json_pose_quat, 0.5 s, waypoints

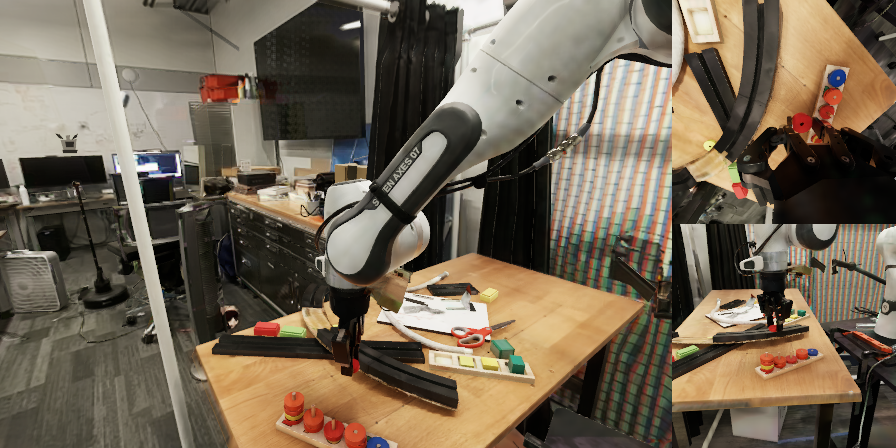R 500 65 99, -3 1 -100, -44 90 3, 35. Camera 134 462 512, 68 -68 -25, -71 -70 -2
{"arm": {"position": [0.500, 0.065, 0.099], "rotation": [0.014, 0.226, -0.974, -0.010], "gripper": 0.035}}

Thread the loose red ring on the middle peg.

{"arm": {"position": [0.457, 0.116, 0.088], "rotation": [0.002, 0.219, -0.976, -0.002], "gripper": 0.000}}
